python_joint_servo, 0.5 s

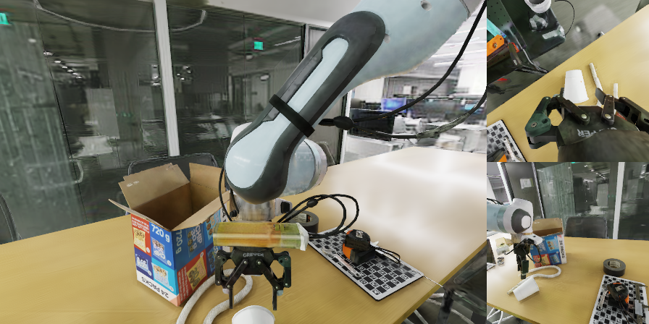R joints -2 15 32 -135 8 138 51, 377 279 134, -27 13 -95, 46 89 -1, 78. Camera 58 430 526, 88 -38 -29, -40 -92 -2
arm.servo_j([-0.027, 0.262, 0.556, -2.361, 0.137, 2.411, 0.897])
arm.gripper.move(0.078)

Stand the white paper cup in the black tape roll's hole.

arm.servo_j([0.009, 0.369, 0.520, -2.331, 0.107, 2.491, 0.952])
